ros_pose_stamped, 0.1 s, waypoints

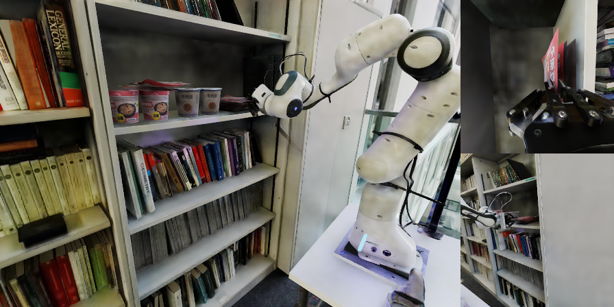R 618 -13 498, 94 -34 0, -1 -1 -100, 15. Camera -110 861 601, 66 -69 -31, -72 -69 1
pose: {position: {x: 0.6182, y: -0.0129, z: 0.4984}, orientation: {x: -0.409, y: 0.578, z: -0.580, w: 0.403}}
gripper: {position: 0.0153}

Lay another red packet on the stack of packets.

pose: {position: {x: 0.6171, y: -0.0117, z: 0.4930}, orientation: {x: -0.411, y: 0.575, z: -0.576, w: 0.410}}
gripper: {position: 0.0149}
